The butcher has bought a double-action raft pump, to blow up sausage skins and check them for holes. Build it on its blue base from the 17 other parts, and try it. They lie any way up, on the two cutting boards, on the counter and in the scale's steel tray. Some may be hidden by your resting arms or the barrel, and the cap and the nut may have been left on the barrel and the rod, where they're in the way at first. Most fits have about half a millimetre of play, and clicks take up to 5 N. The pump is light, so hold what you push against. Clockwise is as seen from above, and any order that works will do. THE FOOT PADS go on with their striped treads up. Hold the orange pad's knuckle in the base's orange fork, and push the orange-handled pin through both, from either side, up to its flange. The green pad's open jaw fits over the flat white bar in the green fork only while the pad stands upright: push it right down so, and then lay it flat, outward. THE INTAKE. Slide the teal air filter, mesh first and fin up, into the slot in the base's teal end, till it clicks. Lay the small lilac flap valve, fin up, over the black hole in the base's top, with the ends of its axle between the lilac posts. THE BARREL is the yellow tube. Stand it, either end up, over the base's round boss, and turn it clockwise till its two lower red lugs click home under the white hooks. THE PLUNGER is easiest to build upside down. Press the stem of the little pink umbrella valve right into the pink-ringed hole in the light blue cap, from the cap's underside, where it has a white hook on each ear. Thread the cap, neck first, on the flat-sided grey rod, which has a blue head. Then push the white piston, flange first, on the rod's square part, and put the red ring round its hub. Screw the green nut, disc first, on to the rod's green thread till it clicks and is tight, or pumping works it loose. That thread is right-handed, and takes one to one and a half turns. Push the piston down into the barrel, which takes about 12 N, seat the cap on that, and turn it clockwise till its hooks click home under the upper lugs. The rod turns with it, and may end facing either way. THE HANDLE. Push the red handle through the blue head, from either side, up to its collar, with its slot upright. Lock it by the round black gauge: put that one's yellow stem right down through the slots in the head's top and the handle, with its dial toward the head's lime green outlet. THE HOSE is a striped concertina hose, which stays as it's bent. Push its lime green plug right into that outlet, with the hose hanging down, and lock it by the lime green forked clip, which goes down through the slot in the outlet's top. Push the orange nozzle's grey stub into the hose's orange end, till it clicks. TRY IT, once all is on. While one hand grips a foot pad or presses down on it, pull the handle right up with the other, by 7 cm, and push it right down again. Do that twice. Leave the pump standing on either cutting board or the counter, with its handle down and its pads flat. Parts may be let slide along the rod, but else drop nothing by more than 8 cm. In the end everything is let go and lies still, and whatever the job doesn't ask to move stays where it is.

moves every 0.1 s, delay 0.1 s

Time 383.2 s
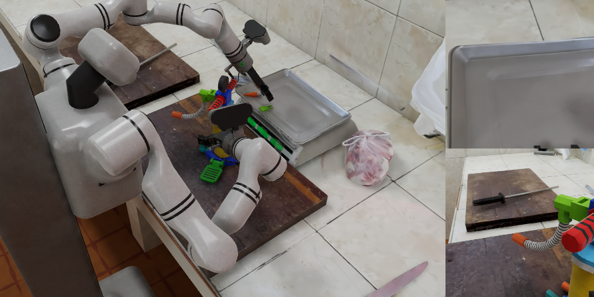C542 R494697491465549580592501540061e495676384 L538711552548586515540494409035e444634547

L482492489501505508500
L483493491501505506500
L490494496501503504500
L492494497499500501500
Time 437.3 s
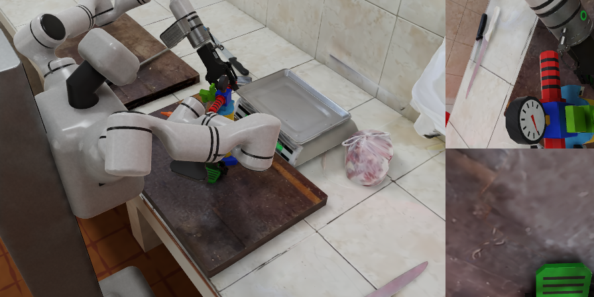C542 R495735493516591537409500541061e519649426 L508682517551568448436571530041e416644565

R507482487 L484486520
R516481482 L480488527
R516487485 L485493523
R518490485 L486496523
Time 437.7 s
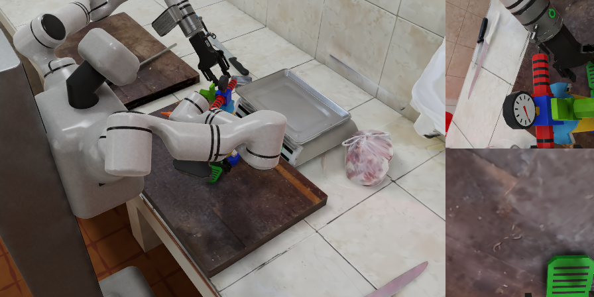C542 R498728489516591537409500540061e522644420 L502677524551568447436571530041e412641567

R519490484 L485497523
R523490483 L485499524
R517492486 L488499519
R513494489 L490499516
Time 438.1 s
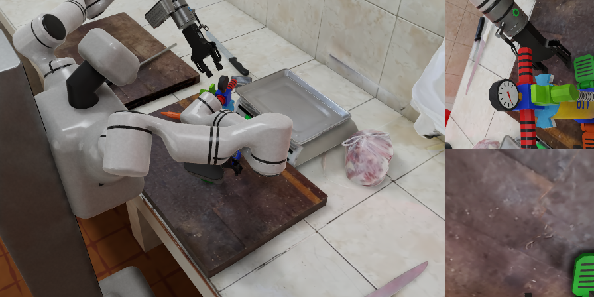C542 R505724483516591537408500540061e523638411 L497675532551568447436571530041e408640568

R511495491 L492499513
R509496492 L494500511
R507497494 L495500509
R506497495 L495500507
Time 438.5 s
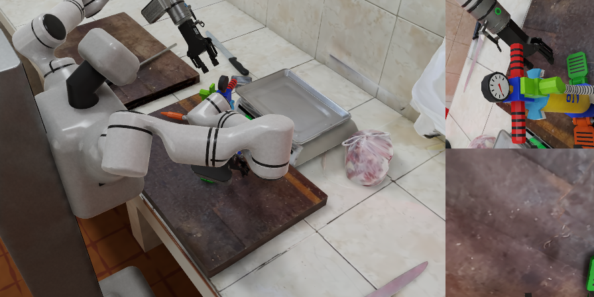C542 R510722480517591537409500540061e523634405 L494675536551568448436571530041e406639569

R505497495 L495500507
R506498495 L495500507
R506498495 L496500507
R504499497 L497500505
